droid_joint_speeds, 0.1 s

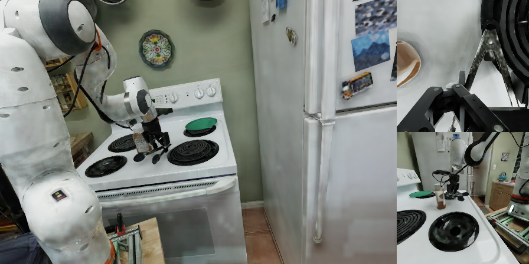R joints 28 3 36 -136 -11 147 -149, 483 -240 44, 10 -12 -99, -76 -65 0, 59. Camera -426 -208 466, 90 -22 -38, -30 -94 -16

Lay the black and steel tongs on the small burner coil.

[-0.20, 0.13, -0.16, 0.37, -0.14, -0.28, 0.29, 0.78]
